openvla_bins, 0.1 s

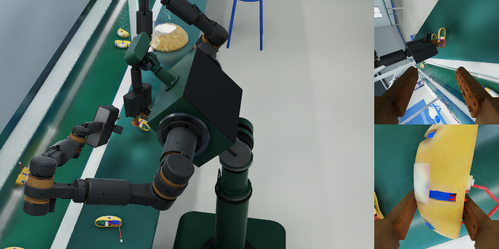R -200 -15 2143, 2 84 55, -52 47 -71, 35. L -266 -4 1860, 25 -8 96, -37 91 18, 36. Base. Camera 1331, 0 -79 -61

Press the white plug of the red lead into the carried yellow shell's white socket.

128 130 129 129 128 128 102 128 130 128 129 130 136 124 128 128 128
